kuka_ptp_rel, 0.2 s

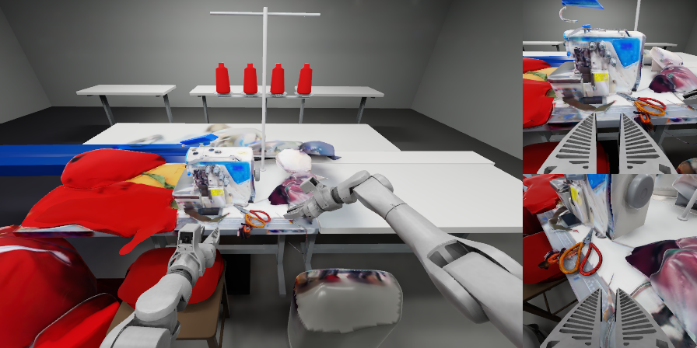R joints -13 -26 -30 -66 2 -34 53, 691 -103 37, 39 57 -72, 82 -57 0, 23. L joints 81 1 5 -134 2 36 2, 539 185 107, 93 -5 -38, -5 -100 0, 39. Base. Camera 48 24 651, 84 -2 -54, -1 -100 1

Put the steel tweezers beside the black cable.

R: PTP_REL {A1 -0.03, A2 0.55, A3 -0.22, A4 1.93, A5 -0.13, A6 1.68, A7 -0.42}
R: GRIP(22.5)
L: GRIP(38.4)
